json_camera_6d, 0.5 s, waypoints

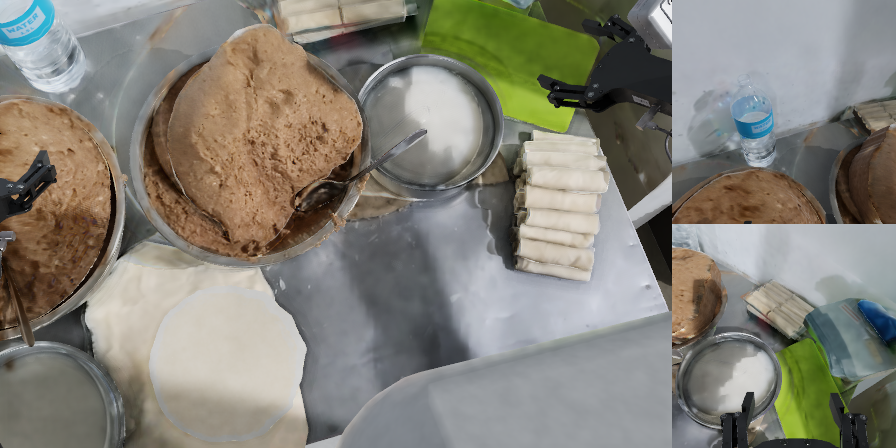R 254 -180 781, -58 -43 70, 64 -77 7, 70. L -336 -59 733, -1 -60 80, 100 -2 0, 70. Camera 951, 0 -29 -96
{"right": {"position": [0.254, -0.180, 0.781], "rotation": [-0.504, -0.483, -0.716, 0.640, -0.765, 0.065], "gripper": 0.070}, "left": {"position": [-0.336, -0.059, 0.733], "rotation": [-0.020, -0.797, -0.604, 1.000, -0.024, -0.002], "gripper": 0.070}}

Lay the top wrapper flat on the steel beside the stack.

{"right": {"position": [0.208, -0.086, 0.786], "rotation": [-0.692, 0.019, -0.722, 0.119, -0.983, -0.140], "gripper": 0.070}, "left": {"position": [-0.336, -0.059, 0.733], "rotation": [-0.020, -0.797, -0.604, 1.000, -0.024, -0.002], "gripper": 0.070}}
